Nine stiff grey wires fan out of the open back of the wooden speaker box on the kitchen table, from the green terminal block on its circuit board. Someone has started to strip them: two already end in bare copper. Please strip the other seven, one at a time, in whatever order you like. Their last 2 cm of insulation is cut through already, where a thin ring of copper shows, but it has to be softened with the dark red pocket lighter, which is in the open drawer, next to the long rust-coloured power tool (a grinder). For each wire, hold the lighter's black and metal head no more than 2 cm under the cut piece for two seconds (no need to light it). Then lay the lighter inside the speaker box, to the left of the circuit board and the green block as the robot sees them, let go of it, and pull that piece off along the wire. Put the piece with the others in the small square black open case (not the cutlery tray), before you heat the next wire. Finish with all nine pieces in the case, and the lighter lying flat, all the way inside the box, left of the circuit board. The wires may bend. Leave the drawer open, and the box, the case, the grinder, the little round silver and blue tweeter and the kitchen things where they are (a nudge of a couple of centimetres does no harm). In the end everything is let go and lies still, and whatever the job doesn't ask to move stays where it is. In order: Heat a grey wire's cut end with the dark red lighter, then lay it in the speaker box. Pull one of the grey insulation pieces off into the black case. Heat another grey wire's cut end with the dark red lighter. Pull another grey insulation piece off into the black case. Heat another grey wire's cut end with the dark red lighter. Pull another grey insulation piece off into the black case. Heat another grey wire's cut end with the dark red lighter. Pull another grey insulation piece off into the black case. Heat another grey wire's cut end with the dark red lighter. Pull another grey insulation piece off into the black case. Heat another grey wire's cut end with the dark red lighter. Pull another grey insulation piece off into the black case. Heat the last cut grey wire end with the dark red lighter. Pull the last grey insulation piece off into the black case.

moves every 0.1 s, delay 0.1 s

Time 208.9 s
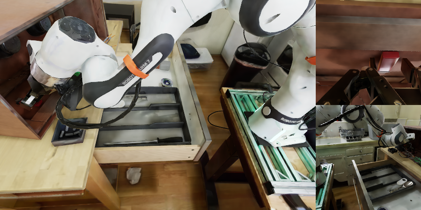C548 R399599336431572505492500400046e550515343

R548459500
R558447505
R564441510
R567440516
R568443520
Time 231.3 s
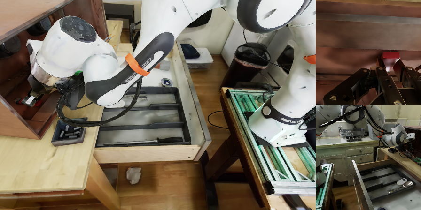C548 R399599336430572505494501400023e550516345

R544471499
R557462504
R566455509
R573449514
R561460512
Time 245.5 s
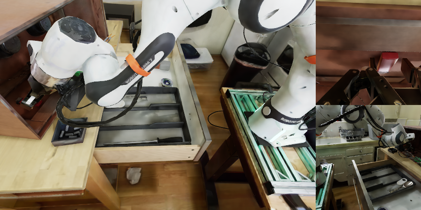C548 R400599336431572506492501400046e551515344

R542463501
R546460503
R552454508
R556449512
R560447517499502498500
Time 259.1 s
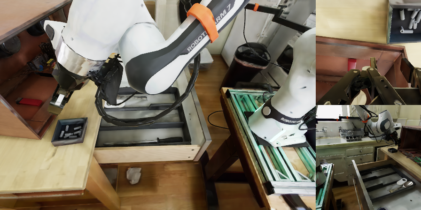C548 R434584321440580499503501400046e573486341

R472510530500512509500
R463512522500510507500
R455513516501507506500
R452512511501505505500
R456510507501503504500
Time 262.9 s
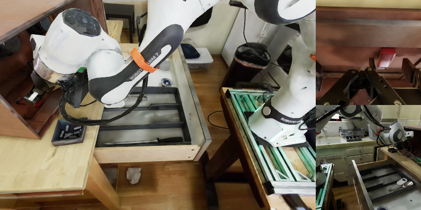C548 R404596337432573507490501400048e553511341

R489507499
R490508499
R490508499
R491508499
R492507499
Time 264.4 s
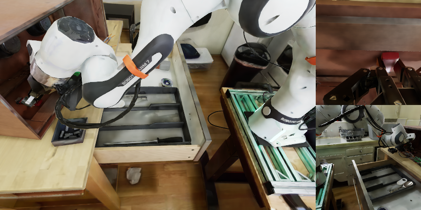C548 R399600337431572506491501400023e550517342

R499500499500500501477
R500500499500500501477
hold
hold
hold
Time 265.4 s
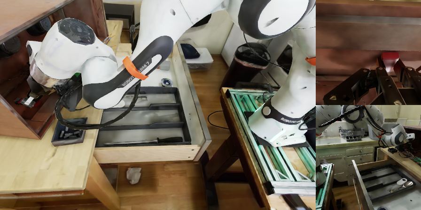C548 R399600336431572506491501400023e549517342

R504493500
R506485500
R519479499
R531474498
R549466501
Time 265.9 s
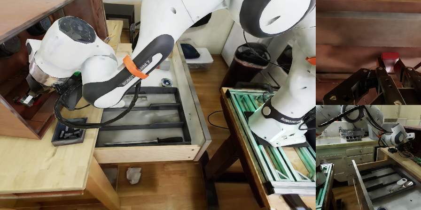C548 R399598336430571506491500400023e551515342

R562458504
R570450510500500497490
R559461509501500496490
R561460511501500496490
R564461514501499496490
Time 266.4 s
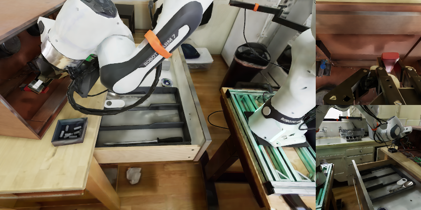C548 R412584338429570506490499400023e562498341

R570459518501499496490
R570464522502499496490
R569470522502499495490
R565478520502499494490
R563487520502499493490
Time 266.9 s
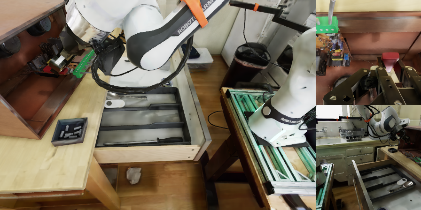C548 R430571346431572507487498401023e577484344

R561492521502499492490
R560496523502500491490
R559497523502500491490
R559497524502500491490
R559497523502500491490
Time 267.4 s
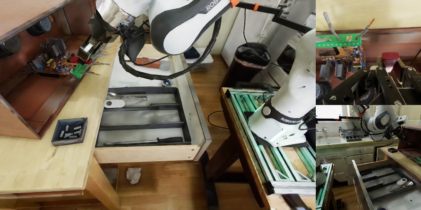C548 R446569356435576509484497401023e591476347

R559497523502500491490
R558496523502500491490
R558496523502500491490
R556502522502500491490
R555509522502500492490
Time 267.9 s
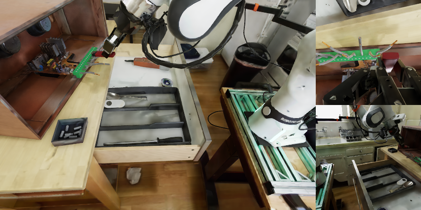C548 R462568366442581511479498402023e602472347

R552513521501500492490
R542526515501499493490
R531535509502498495490
R522541504502497496490
R513544501502497498490
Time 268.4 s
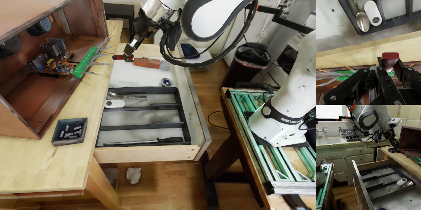C548 R476576373448584512475498403023e608470347

R506545501502496499490
R502537501503496499490
R500529501503496499490
R500517501503497499490
R500507500502497500490
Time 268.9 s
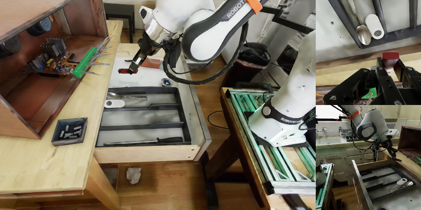C548 R478591373449585511476499403023e600472348

R493500500
R486496500501497500490
R480494502
R476495503502497499490
R480497502502497498490
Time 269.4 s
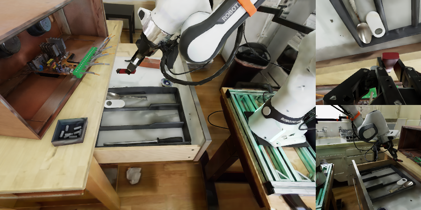C548 R475591374447584512476498403023e598473349

R483498502502497498490
R486498501502497497490
R487498501502497497490
R489497500501497497490
R489495500501497497490
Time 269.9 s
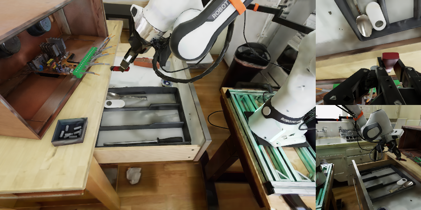C548 R469589376447584512476499403023e595474350

R489494500501497497490
R492495499501497497490
R494497499501497497490
R497500498501497497490
R499501497501497497490
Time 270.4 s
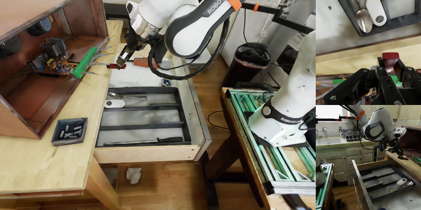C548 R466587376447584512476499403023e594475350

R499501497501497497490
R499500497501497497490
R499500498501497498490
R500499500501498499490
hold
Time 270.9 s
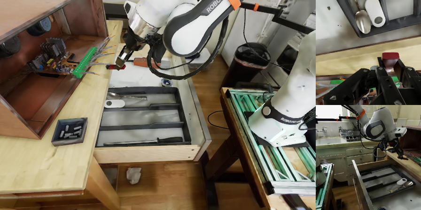C548 R466587375448585512477500403023e593475350

hold
hold
hold
hold
hold
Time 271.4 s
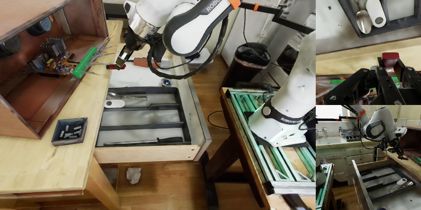C548 R466588376448585512478500402023e593475350

hold
hold
hold
hold
hold
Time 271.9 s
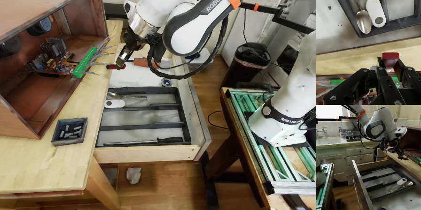C548 R466588376448585512478500402023e593475350

hold
hold
hold
hold
hold
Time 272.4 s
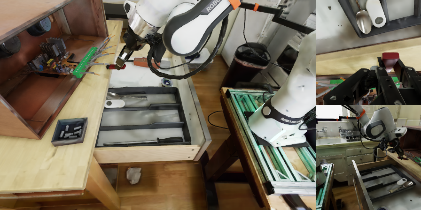C548 R466588376448585512478500402023e593475350

hold
hold
hold
hold
hold
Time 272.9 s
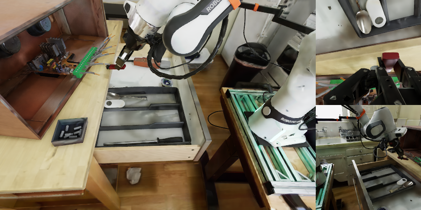C548 R466588376448585512478500402023e593475350

hold
hold
hold
hold
R510501498
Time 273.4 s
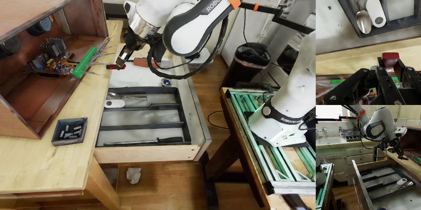C548 R466588376448585512478500402023e594475350

R519501496
R533500493
R543497491
R536480492
R526464495
R511445495
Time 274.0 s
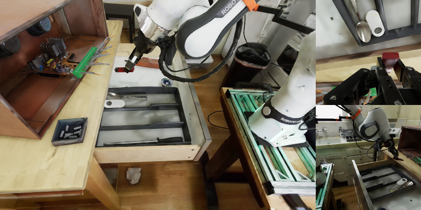C548 R475588374449585512478500402023e600472349

R502434493500499501490
R489445484500498502490
R477460476499497503490
R467481469499496503490
R460497468499497503490
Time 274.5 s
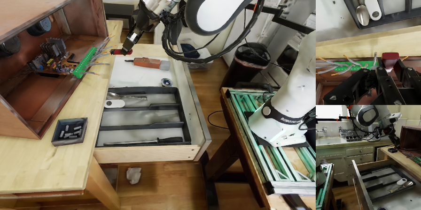C548 R473568370445583512480502402023e611470345

R456504468499497504490
R451507470499498505490
R448506470499497506490
R447505470499497506490
R446504470499497506490
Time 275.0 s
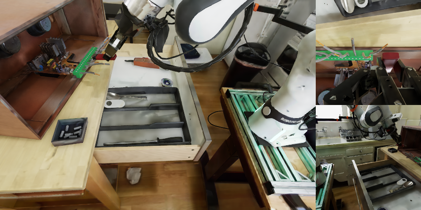C548 R461568359441580510485502401023e603471346

R446504469499497507490
R446504470499497507490
R446507471499497507490
R445510473499498506490
R445512474499498506490
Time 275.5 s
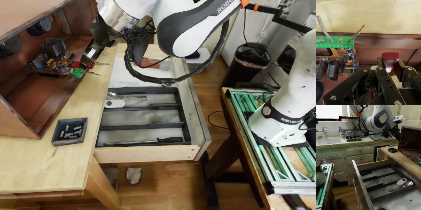C548 R446569348436576508490501401023e590476346

R445517476499498505490
R445521478499498505490
R446525481500499504490
R447529484500499504490
R447532486500500503490
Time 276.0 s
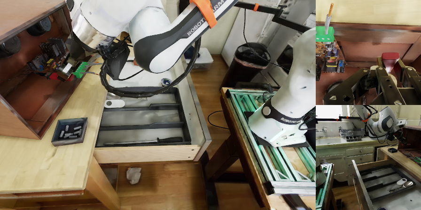C548 R432576341433574506492501400023e577484344

R448533487499500503490
R448533488499500503490
R447533489499500503490
R448531490499500503490
R450526492
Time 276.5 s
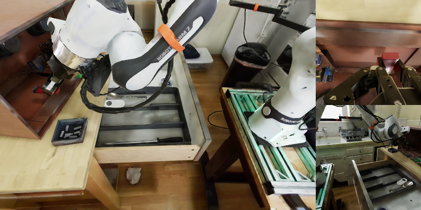C548 R418587338433574506493501400023e563496342

R454521494
R459516495
R469511496
R474510497
R479510498
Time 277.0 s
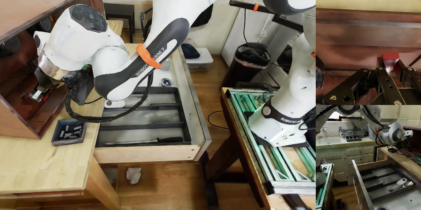C548 R406594337431572506492501400023e555507342

R481511498
R483511497
R485509497
R487510497
R489511497
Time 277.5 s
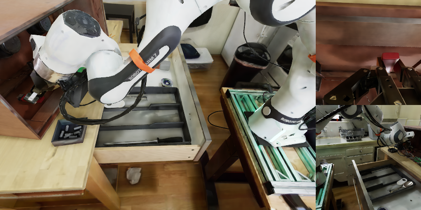C548 R402596337431572507492501400023e552512342

R490512497
R491511496
R492508496
R493506496
R493504496
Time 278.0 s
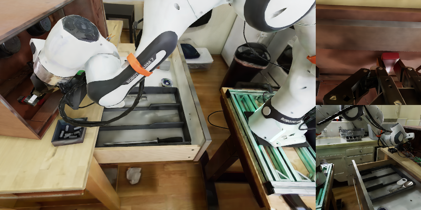C548 R401599337431572507492501400023e551514342

R494504496
R494504496
R495504497
R496503498
R498502500
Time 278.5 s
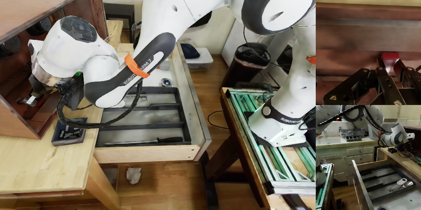C548 R400599336431572506492500400023e550516342

R499500500500500500523
R500499501500500500523
R501499500500500500523
R502500500500500500516
R502500500500500500506
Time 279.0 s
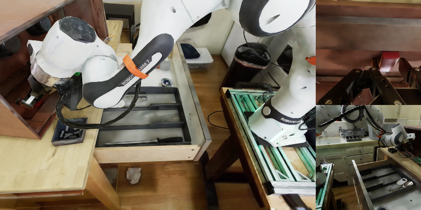C548 R399600337431572505492500400043e550517342

hold
hold
hold
hold
hold
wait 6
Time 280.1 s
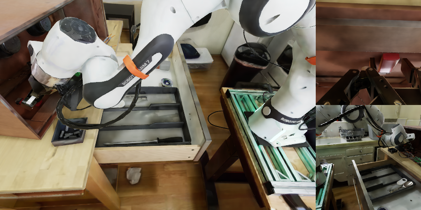C548 R399600337431572505492500400046e550517342

R501498500
R501498500
R501498499
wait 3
R507494499
R514488499
R525480499
